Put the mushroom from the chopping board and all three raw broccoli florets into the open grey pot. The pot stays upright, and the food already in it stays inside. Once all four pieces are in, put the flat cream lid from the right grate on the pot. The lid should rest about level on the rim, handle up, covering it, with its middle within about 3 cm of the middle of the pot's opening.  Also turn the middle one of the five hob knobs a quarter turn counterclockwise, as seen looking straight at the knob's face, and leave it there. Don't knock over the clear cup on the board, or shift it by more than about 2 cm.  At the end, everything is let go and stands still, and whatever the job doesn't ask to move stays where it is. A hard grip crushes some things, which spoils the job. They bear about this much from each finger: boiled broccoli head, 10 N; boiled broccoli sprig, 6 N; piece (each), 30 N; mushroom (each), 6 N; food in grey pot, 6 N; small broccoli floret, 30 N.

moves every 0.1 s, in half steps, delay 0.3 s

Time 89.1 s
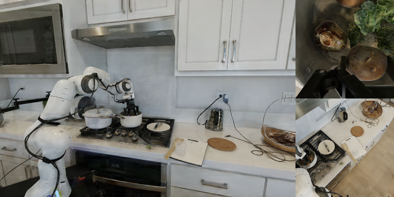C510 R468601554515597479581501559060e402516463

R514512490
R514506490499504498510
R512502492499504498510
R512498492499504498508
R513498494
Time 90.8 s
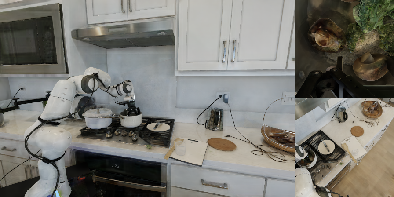C510 R470604552515597478582500557070e403516463

hold
R499480504
R494460510
R488422516
R480390518
R486372495499498502483
R497366472499496504483
R512410439500492508486
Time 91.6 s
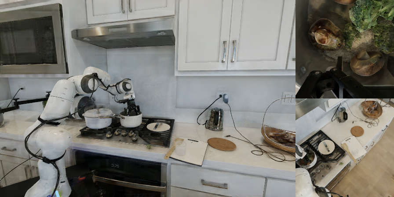C510 R469596554516597480582498557070e402515462

R525452415501486510500
R531488400501484512500
R519508416501486512500
R516520419503484512500
R512526420506482513500
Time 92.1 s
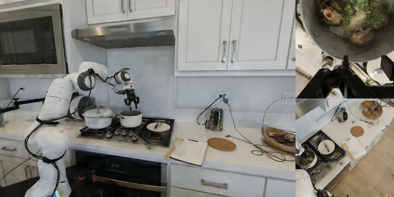C510 R473578547516597481581498559052e400511457

R513530411508480512500
R507524428508484512500
R506526424508484512500
R506528424508484512500
R511534416509482512500
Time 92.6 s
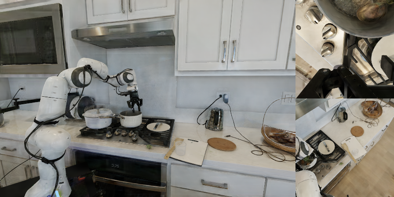C510 R479581534515597483577500563052e400506448

R507528432509484512500
R508528430509484512500
R509530427509484512500
R514534420509482512500
R508528436509484510500
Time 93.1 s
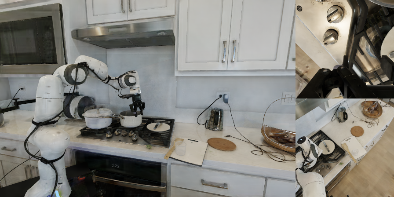C510 R484585521512598486573501568052e399502440

R508528436509484510500
R509530433511484511500
R513534426511482511500
R511528439509484510500
R512530437509484510500
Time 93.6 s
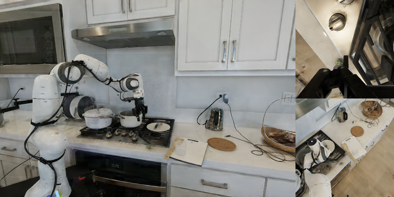C510 R489590508509599489569502573052e398500433

R512532437511484510500
R514538430511482510500
R509530442510486508500
R508530446510486508500
R505528455510486508500
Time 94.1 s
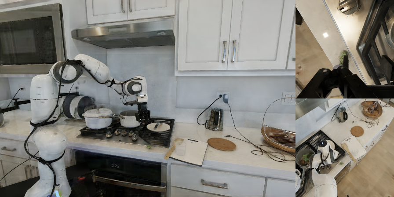C510 R495596496506600492563502577052e398499429

R504530460508486508500
R504528462508486506500
R502524468508488506500
R499516482507490504500
R498516486507492504500
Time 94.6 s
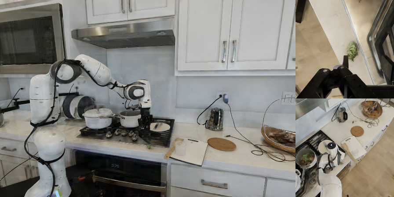C510 R499602484503600495559502581052e399498427

R497514490507492504500
R497516490507492504500
R499516488507492504500
R501518487505492505500
R501518487505492505500
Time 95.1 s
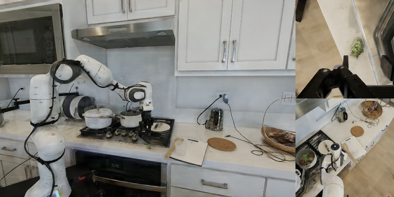C510 R500604481502600497557501582052e399499426

R500516492505494503500
R499512496505494503500
R498510501505494503500
R499508502505494503500
R499508502505494503500
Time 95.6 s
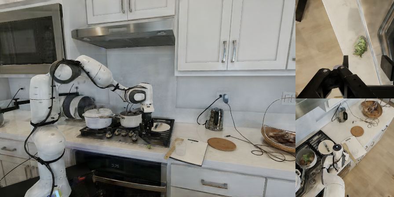C510 R500606479501600497556501583052e400499426

R499508502505494503500
R498508501505496503500
R498506501
hold
hold
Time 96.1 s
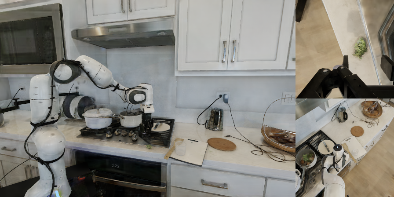C510 R500606479500600499554500584052e400499425

R499500504
R499500504
hold
hold
hold
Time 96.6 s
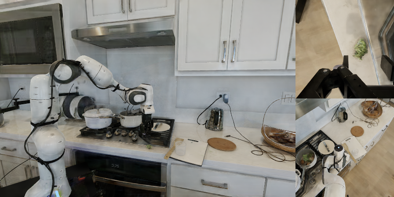C510 R500607479500600500553500585052e400499425

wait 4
R506514500498504501492
R511530501498506501492
R516554500500510500493
R518568499500512500500
R514560498498510501500
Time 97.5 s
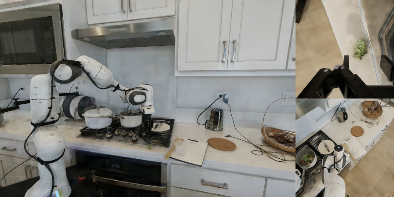C510 R500608479500600500553500585048e401499426

R508554498498508499500
R504544501
R501536502
R498530501
R496520501
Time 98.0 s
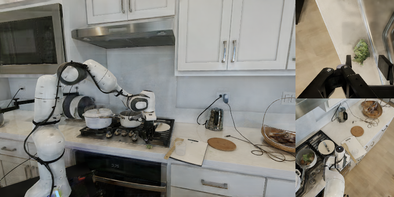C510 R503619478500600500556500583044e405501430

R496518501
R496516501
R496518501
R496518501
R498520501
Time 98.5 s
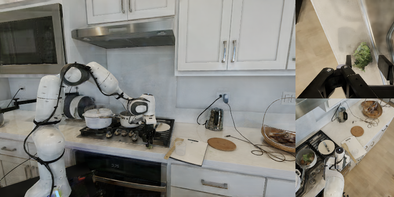C510 R503624479500600500557500582044e407502432

R498514501
R498508501
R496502499
hold
R496498501
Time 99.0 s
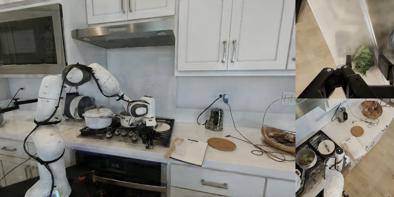C510 R503627479500600500557500582044e408503433

R496498501
R496498499
hold
R498498499
R498498499
R498498499
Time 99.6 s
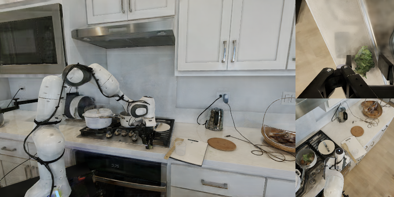C510 R503627479500600500558500582044e408503434

R498498499
hold
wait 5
R500500500500500500460
R500500500500500500460
R500500500500500500460
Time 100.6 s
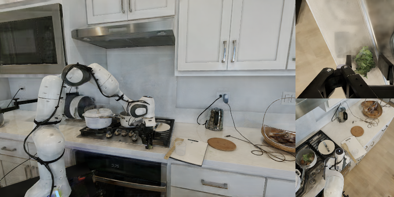C510 R503627479500600500558500581044e408503433

R499500498500500500468
R499502498499500502478
R499502498498500501482
R501500498498500501482
R502500499498500501482
